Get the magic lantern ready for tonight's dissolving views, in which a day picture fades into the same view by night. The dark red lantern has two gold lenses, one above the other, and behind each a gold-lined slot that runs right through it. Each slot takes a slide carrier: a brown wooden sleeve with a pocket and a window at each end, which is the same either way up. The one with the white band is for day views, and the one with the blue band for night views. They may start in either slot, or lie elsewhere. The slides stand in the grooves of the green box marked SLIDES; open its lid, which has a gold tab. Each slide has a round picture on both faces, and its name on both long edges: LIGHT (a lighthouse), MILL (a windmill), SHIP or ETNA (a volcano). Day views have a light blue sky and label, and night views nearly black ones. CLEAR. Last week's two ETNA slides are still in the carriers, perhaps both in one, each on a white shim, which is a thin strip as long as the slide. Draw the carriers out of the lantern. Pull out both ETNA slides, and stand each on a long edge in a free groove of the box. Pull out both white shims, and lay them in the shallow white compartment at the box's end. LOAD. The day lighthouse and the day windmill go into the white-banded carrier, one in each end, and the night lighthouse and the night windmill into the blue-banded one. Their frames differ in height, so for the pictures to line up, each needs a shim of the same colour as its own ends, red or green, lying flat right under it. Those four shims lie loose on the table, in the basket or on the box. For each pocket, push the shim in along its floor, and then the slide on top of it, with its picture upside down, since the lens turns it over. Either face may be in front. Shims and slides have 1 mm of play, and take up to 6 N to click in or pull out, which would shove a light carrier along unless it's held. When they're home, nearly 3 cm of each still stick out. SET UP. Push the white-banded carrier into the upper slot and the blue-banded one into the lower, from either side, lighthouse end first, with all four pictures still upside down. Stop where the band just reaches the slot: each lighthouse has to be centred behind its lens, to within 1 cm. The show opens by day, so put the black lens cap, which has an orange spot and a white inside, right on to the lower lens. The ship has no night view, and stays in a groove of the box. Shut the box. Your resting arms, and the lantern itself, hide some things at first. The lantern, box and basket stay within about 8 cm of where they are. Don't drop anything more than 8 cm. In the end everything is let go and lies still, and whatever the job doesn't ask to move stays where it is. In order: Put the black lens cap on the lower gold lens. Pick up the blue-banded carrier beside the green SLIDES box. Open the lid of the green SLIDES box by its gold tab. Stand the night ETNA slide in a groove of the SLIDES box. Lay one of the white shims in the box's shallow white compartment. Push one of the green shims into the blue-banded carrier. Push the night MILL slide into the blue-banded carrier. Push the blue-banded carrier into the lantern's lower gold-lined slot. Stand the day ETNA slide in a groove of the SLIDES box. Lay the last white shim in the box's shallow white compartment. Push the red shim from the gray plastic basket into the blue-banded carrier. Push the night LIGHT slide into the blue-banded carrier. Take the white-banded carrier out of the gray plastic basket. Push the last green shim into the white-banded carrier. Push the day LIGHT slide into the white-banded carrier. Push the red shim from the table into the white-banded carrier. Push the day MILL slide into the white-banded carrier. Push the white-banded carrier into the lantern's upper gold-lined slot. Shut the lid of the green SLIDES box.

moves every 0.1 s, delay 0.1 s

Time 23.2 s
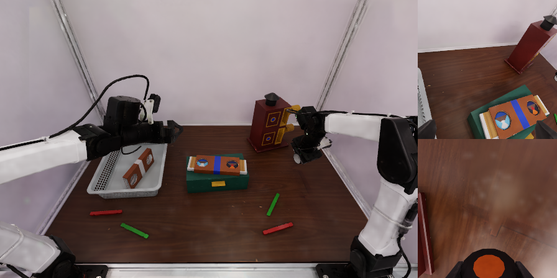C539 R597641397512593536531531410046 L470596384550542575586473457095

R513469551527499499500
R516470551528499498500
R518473550529499496500
R516478540524499496500
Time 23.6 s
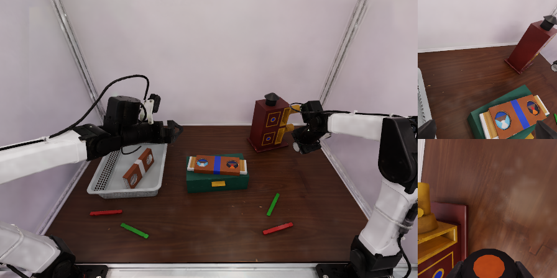C539 R600636410511582556532550420046 L470596384550542575586473457095

R518479542526500495500
R520479544528500495500
R524481546532500494500
R527482547534501493500
